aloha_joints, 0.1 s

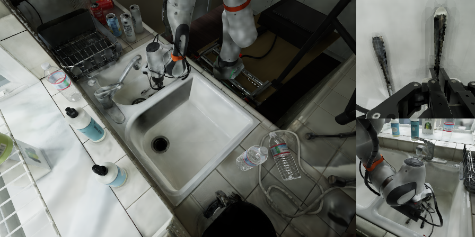R joints -24 21 1 -146 1 168 -18, 411 -169 -175, -1 0 -100, 10 100 0, 8. Camera 737 434 723, -28 -36 -89, -78 62 0
[-0.412, 0.373, 0.023, -2.542, 0.010, 2.933, -0.318, 0.09]

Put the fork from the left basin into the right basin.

[-0.401, 0.392, 0.000, -2.536, -0.014, 2.955, -0.322, 0.00]
